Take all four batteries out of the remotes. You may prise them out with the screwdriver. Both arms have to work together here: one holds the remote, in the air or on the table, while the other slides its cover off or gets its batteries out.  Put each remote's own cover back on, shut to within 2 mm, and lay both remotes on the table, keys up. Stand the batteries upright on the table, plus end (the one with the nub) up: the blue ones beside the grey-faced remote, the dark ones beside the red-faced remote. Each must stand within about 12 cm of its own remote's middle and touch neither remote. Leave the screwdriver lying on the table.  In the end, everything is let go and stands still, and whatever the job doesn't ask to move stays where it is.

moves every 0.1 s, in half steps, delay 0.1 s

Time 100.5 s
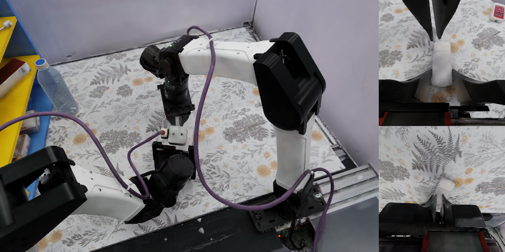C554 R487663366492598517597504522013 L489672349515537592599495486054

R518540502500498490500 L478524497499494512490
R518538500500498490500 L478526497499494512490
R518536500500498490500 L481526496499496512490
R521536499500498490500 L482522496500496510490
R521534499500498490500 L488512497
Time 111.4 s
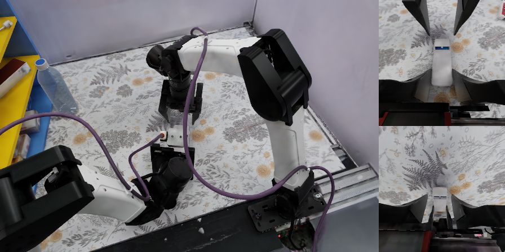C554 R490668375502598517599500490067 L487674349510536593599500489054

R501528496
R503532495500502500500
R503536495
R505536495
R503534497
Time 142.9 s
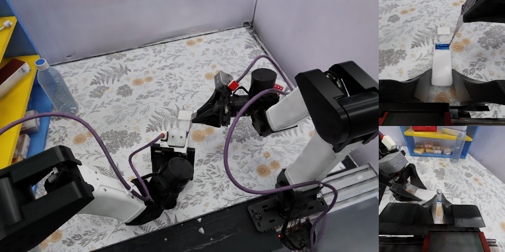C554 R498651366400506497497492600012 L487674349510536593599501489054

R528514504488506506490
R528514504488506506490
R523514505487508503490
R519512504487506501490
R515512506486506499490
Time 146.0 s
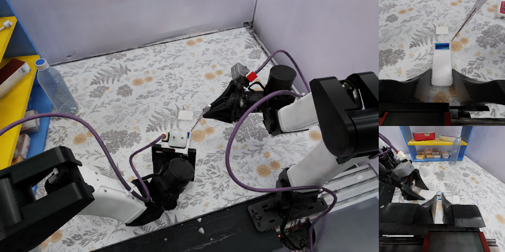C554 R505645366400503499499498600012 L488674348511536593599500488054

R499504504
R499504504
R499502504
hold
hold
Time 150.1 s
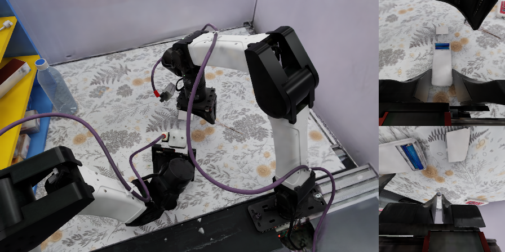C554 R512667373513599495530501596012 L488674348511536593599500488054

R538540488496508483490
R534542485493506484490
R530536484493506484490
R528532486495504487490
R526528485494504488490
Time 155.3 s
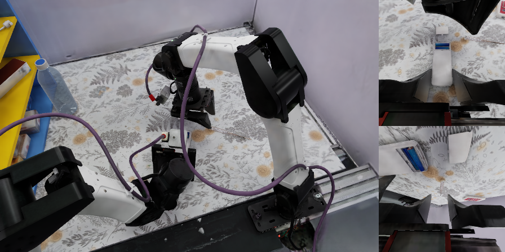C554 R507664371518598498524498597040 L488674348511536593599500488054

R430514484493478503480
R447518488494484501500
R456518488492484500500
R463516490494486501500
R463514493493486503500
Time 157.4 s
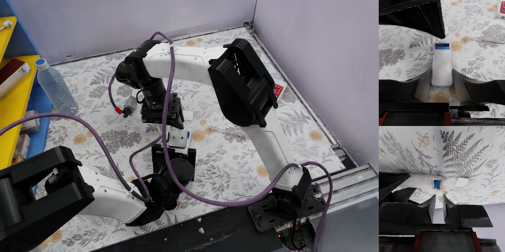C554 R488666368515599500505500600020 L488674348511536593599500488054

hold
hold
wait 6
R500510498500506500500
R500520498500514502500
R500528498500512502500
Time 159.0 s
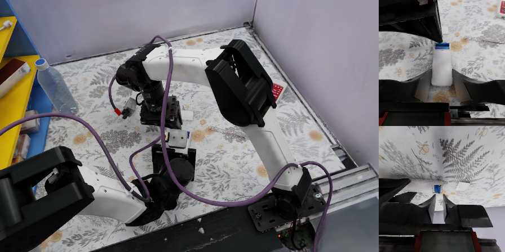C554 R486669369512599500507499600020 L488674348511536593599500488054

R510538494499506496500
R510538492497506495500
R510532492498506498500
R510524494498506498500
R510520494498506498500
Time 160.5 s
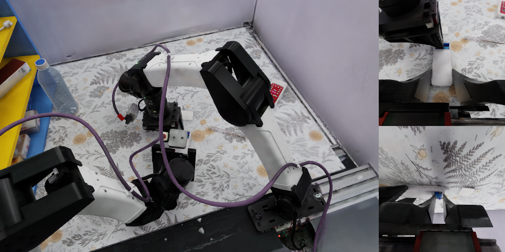C554 R487674368513599499509500600012 L488674348511536593599500488054

R502498500500500498488
R502498500500500498492
R500498500500500500492
R500498500500500500492
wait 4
R500490500
R500482500
R500468500
R498456502
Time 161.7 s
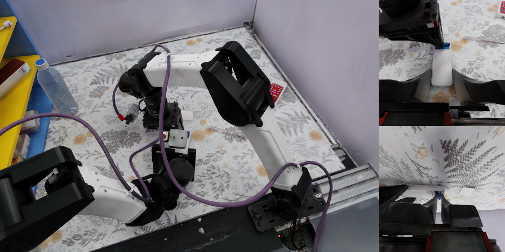C554 R488674367514599498509501600009 L488674348511536593599500488054

R500436508
R505422513
R514426528506504518492
R526436541511508531492
R539448556516510545492
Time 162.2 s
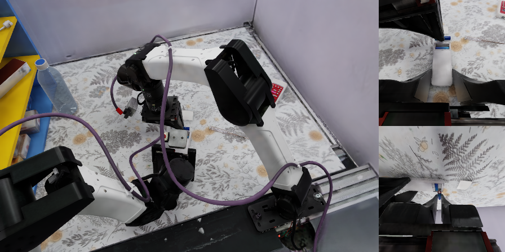C554 R490666369512599498512501599009 L488674348511536593599500488054

R538462566521508552492
R526474576525506559492
R516484582527504560492
R513488585529502562492
R511484589531502562492
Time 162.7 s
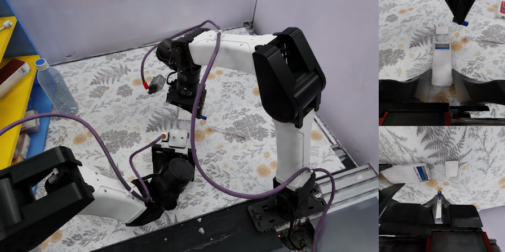C554 R503663378487599506525498597009 L488674348511536593599500488054

R510478592533500563492
R508472592535500563492
R507470594535500563492
R510468592537500564492
R510466592537500562492
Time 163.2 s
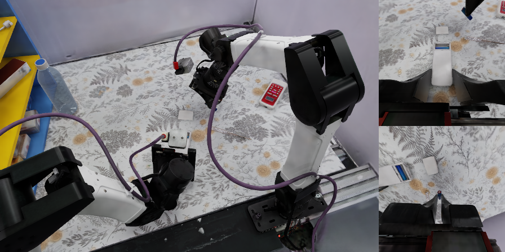C554 R512665390459589518536498593009 L488674348511536593599500488054

R512462591539498562492
R512456591541498563492
R512452591543498561492
R514450591543500561492
R514450589542500559492
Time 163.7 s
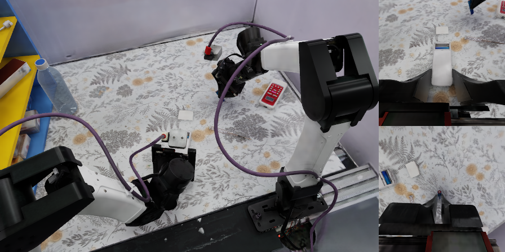C554 R520665403436570533545499589009 L488674348511536593599500488054

R516456584539500556492
R516466575535500553492
R512468562532498546492
R512466556531498542492
R507464549530498538492
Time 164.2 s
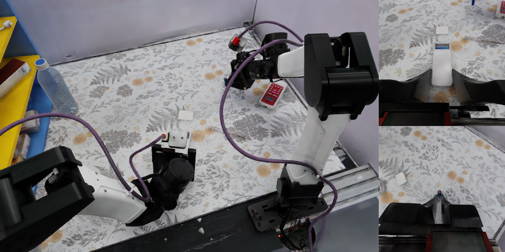C554 R527664414423546545552501586009 L488674348511536593599500488054

R508466545529498535492
R507486534524498528492
R505500530522496521492
R505506524519496515492
R504506519518496510492
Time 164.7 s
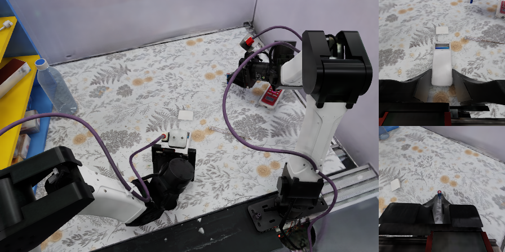C554 R529667420419531550553505584009 L488674348511536593599500488054

R504500517519496506492
R503498513518496504492
R502498509516496504492
R501498506514496503492
R501500504514496503492
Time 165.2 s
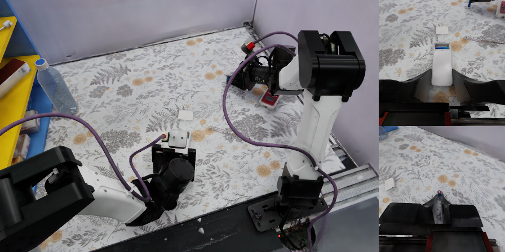C554 R529670421418528550553503585009 L488674348511536593599500488054

R503504505512496503492
R503504505512496503492
R503500503510498502492
R503500503508498500492
R504500501506500499492
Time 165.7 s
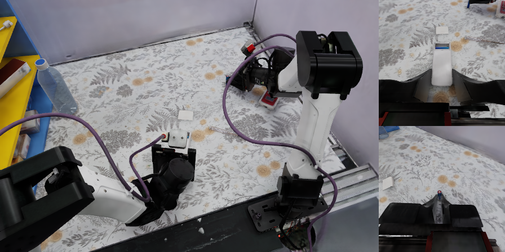C554 R528670422417526550552502586009 L488674348511536593599500488054

R504500501506500499492
R504500501506500499492
R504500501
R504500501
R504500501
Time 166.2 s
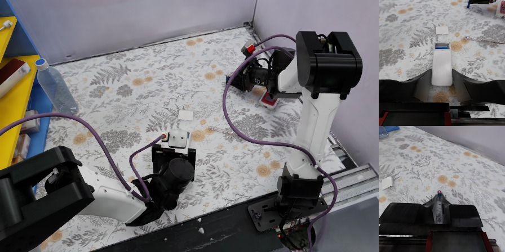C554 R529670422417525550552500585009 L488674348511536593599500488054

hold
hold
hold
R500500500500500500530
R500500500500500500530
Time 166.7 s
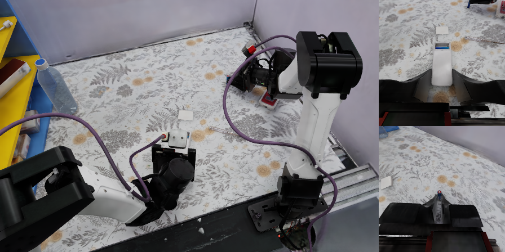C554 R529670422417524551552500585011 L488674348511536593599500488054

R500500500500500500527
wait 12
R500490502
R500482502
R500468502
R500454502
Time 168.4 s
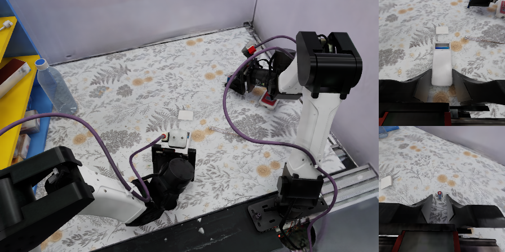C554 R529671421417525550552501585038 L488674348511536593599500488054

R499432496
R495416493
R494430488499498494500
R493454484495498487500
R492480480488498481492
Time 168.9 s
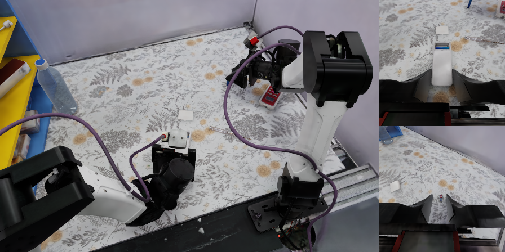C554 R529661420417526550552499586038 L488674348511536593599500488054

R490490481487498476492
R490492479486498470494
R487492475487496466500
R487494466484496462500
R489498460483496459500
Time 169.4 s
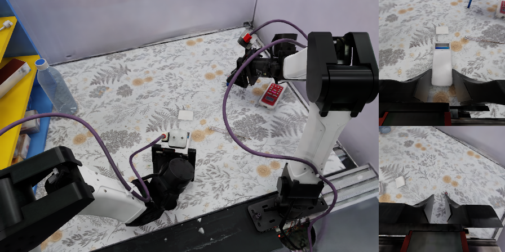C554 R528661415421542545550499587031 L488674348511536593599500488054

R488502452480498454500
R490506446479496450500
R491506442477496448500
R493506441478496446500
R497504440478498444500
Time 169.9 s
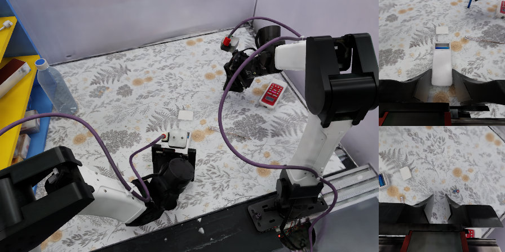C554 R524663406434566535545498589031 L488674348511536593599500488054

R500504438478498444500
R502500439478498444500
R504498439478498444500
R506498440478498444500
R506500438478500444500
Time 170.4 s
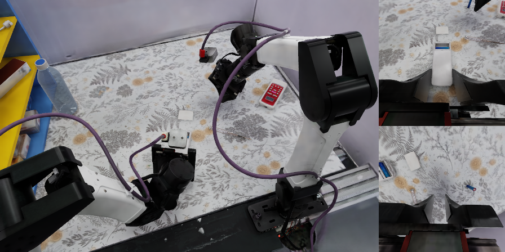C554 R520665395456587522540497592031 L488674348511536593599500488054

R508506436476502443500
R509512434473504440500
R511514433473504440500
R511510433473504440500
R513504433474504443500
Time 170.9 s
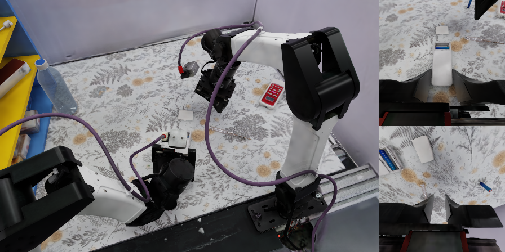C554 R517667385483598509534498594031 L488674348511536593599500488054

R513500442479504448500
R516496448482504453500
R519494463488506464500
R519490470491506469500
R518490473492504472500
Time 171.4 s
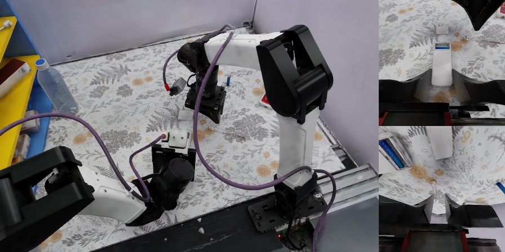C554 R517669377504600498533500594031 L488674348511536593599500488054

R514490473492502472500
R511490472490502471500
R509490471490500471500
R511490472490502471500
R513488478493502476500
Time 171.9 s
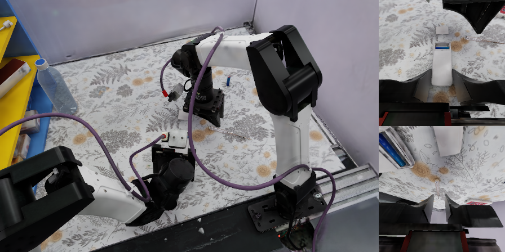C554 R516669374514599493533502594031 L488674348511536593599500488054

R514486483496502481500
R513486487497502485500
R512484491499502487500
R510486492499500487500
R510486492499500487500
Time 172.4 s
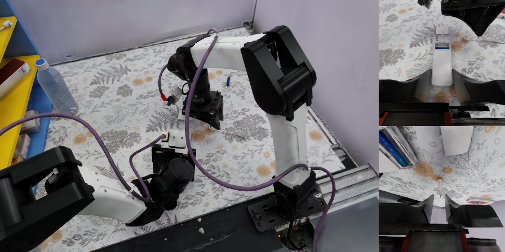C554 R517669373517598492533502594031 L488674348511536593599500488054

R510488494500500490500
R510494494500500492500
R507498495
R503500497
hold
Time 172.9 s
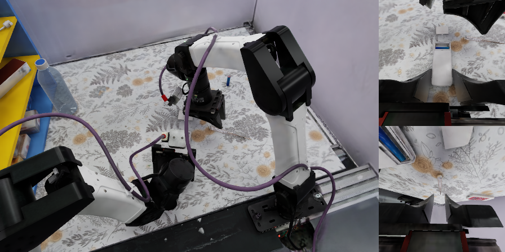C554 R518667372522597492534500594031 L488674348511536593599500488054

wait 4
R500518502
R500530502
R500540502
R502536500
R505536497
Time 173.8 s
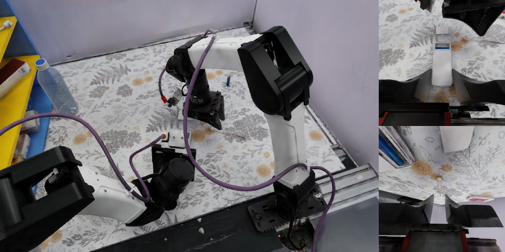C554 R518671372522597492533500594031 L488674348511536593599500488054

R502532498
R503532497
R503532497
R503532497
R503532497
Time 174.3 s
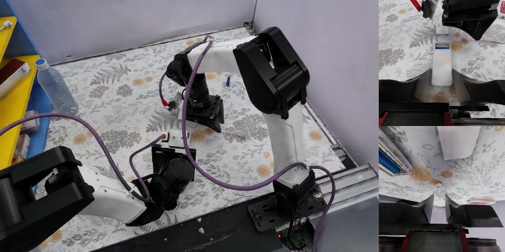C554 R518674373521597492533500594031 L488674348511536593599500488054

R505528495
R505522495
R505516495
R503512495
R505512495
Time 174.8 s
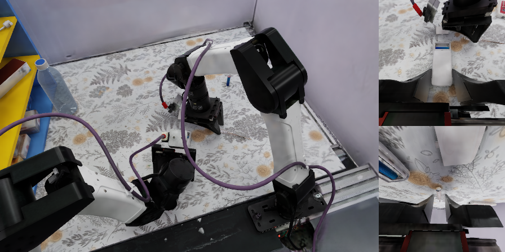C554 R518676373521597493533500594031 L488674348511536593599500488054

R506512493
R505510495
R503506497
hold
hold
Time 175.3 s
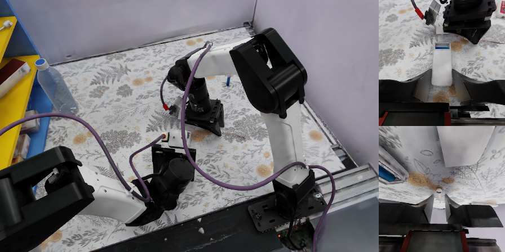C554 R518678372521597492533500594031 L488674348511536593599500488054

hold
R500498500500498500470
R500498500500498500470
R500498498500498500481
R500498500498500500490
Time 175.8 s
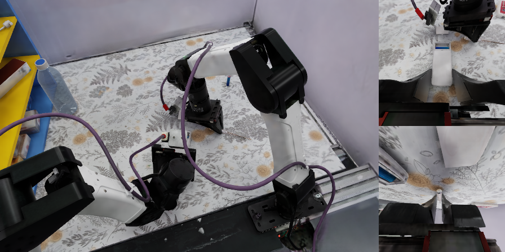C554 R518678372521597492533500594012 L488674348511536593599500488054

R500498500500500500490
R500498500500500500490
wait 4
R500478500
R500456500
R500434500
R497416503
R494404507503500505490
R495398505505500505490
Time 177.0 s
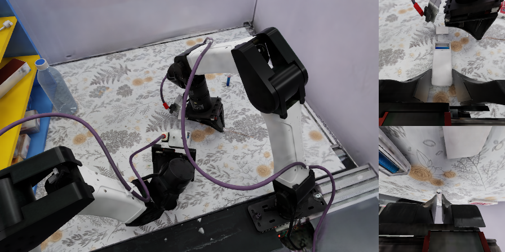C554 R519672372523597491533501594012 L488674348511536593599500488054

R474406498506494520490
R453416491507490534490
R434422485505486548490
R419424486507484557490
R411428486507484561490
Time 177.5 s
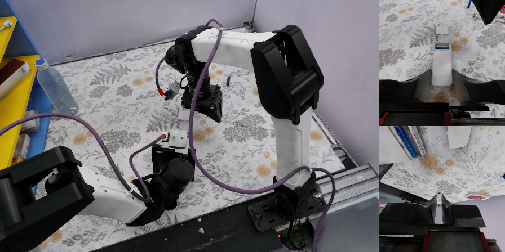C554 R514659370510599494528503596012 L488674348511536593599500488054

R406430491508484563490
R401432492510482566490
R399432493509482568490
R397430491509482570490
R398430489509482570490
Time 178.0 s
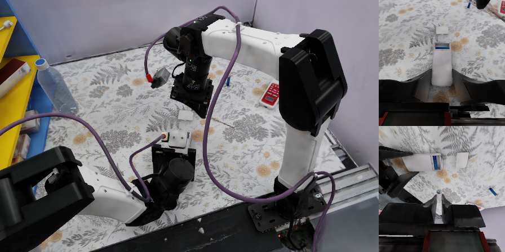C554 R499649368475597497517508598012 L488674348511536593599500488054

R406436489509480568490
R414440489509480568490
R430448492509484570490
R439452496510488572490
R448454503512492574490
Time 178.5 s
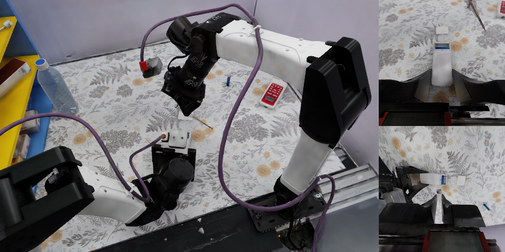C554 R491644364450586495507509599012 L488674348511536593599500488054

R454450514514496575490
R457446519516496575490
R457444519516496575490
R459444517516496573490
R463442516517496571490
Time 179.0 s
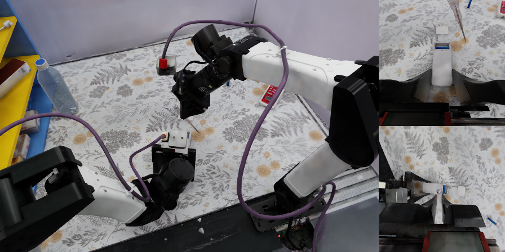C554 R489644363425566499505508600012 L488674348511536593599500488054

R465438517515496567490
R467436517516496565490
R470434516515494561490
R475436513516494557490
R477436511517494553490
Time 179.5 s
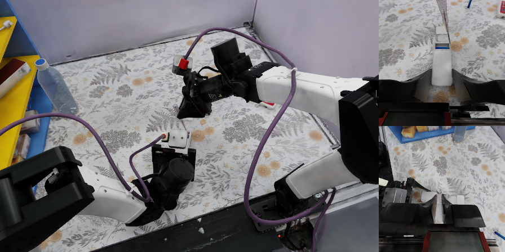C554 R487644364410543501505506600012 L488674348511536593599500488054

R481436510517494551490
R483450511515494540490
R486466509515494532490
R488468509513494524490
R492484508511496517490
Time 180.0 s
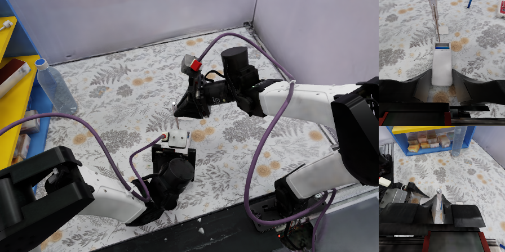C554 R485642364404528503503503600012 L488674348511536593599500488054

R494492507507496514490
R497498505508496512490
R497494505506496512490
R497492505506496512490
R496490507506496512490
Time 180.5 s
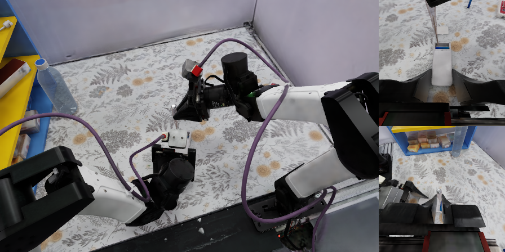C554 R485646365404527502503502600012 L488674348511536593599500488054

R497494505506498510490
R497498505504498509490
R499494506506498510490
R497488505506498510490
R497484505506498510490
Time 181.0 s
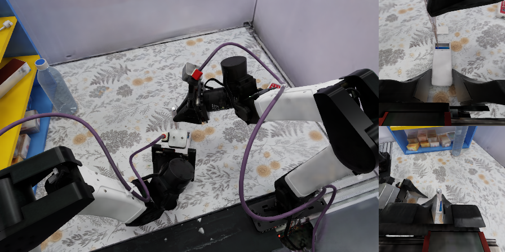C554 R485648365404526502503502600012 L488674348511536593599500488054

R499482506506498510490
R499482506504498509490
R499482506504498509490
R499484504503498507490
R498486502503498507490
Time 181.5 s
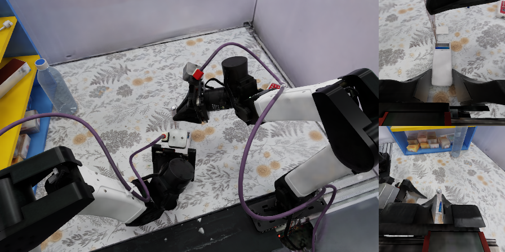C554 R485647365403524502503500600012 L488674348511536593599500488054

R498492500
R500496500
hold
hold
hold
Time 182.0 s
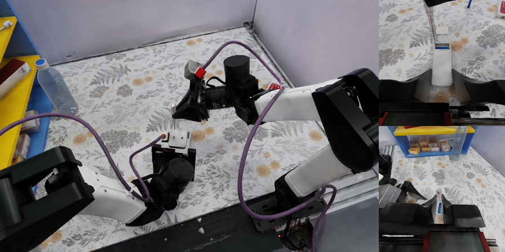C554 R484645365402521502502499600012 L488674348511536593599500488054

hold
R500508498
R498514498
R498520498
R496520499502502502490
R496510501
R498504502
